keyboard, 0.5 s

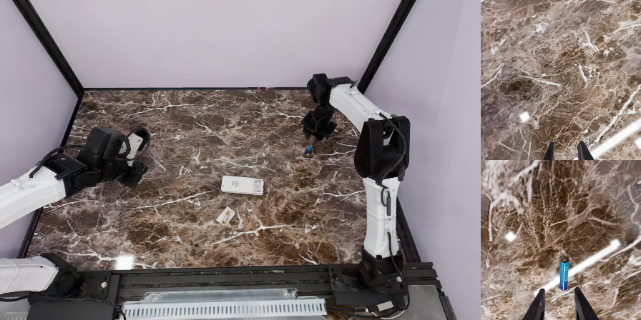R 270 784 574, 0 100 2, 80 1 -60, 24. L -268 702 401, 27 81 51, 88 0 -47, 20. Camera 838, 2 85 53, 100 -2 0

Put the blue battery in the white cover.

R> d1 f16 s1 e1 L> x1
